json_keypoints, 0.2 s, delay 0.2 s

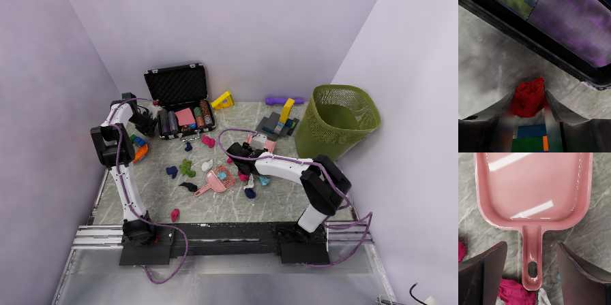R 317 -131 76, 72 -35 -60, -40 -92 5, 56. L 501 390 25, 30 -28 -91, -68 -73 0, 30. Camera -122 7 858, 52 -3 -86, -2 -100 2
{"right": {"points": [230.4, -89.6, 147.5, 332.4, -96.5, 74.1, 302.4, -165.8, 77.9]}, "left": {"points": [465.2, 423.5, 134.1, 484.0, 372.0, 24.5, 517.9, 408.5, 24.5]}}

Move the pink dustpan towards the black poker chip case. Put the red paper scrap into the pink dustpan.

{"right": {"points": [234.8, -89.6, 113.4, 334.7, -99.8, 37.6, 305.3, -168.9, 45.8]}, "left": {"points": [465.1, 423.5, 134.0, 494.0, 383.0, 24.4, 507.6, 397.7, 24.4]}}
